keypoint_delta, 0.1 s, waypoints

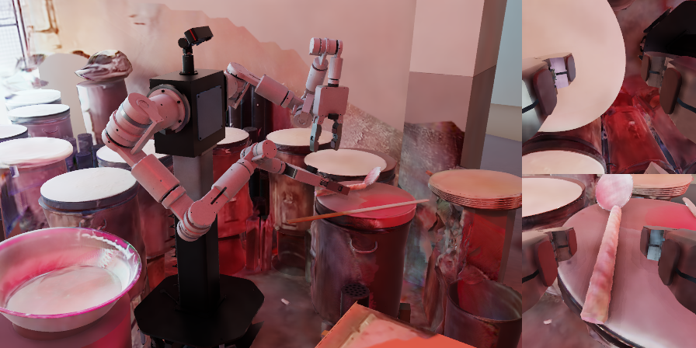R 307 728 1848, 79 43 44, 49 0 -87, 101. L 287 656 2136, -8 100 -1, -88 -8 -46, 102. Camera 1569, 0 34 94, 100 0 0

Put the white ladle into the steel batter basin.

R500501500521501462479502535 L500500500499500501500500501
